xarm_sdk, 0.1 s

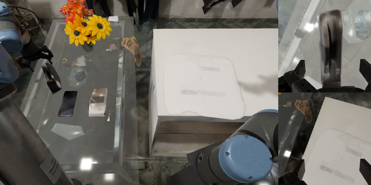R 372 -375 469, 46 -2 -89, -3 -100 1, 88. L 704 280 103, 0 0 -100, 19 -98 0, 87. Camera 19 -13 749, 49 -16 -85, -33 -94 -1
right.set_servo_cartesian([371.8, -375.1, 468.8, 179.6, -27.4, -1.5])
right.set_gripper_position(850)
left.set_servo_cartesian([704.3, 279.8, 103.2, -179.9, -0.1, 11.0])
left.set_gripper_position(847)

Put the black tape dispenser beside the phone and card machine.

left.set_servo_cartesian([705.1, 278.7, 87.4, -179.9, -0.1, 11.5])
left.set_gripper_position(850)
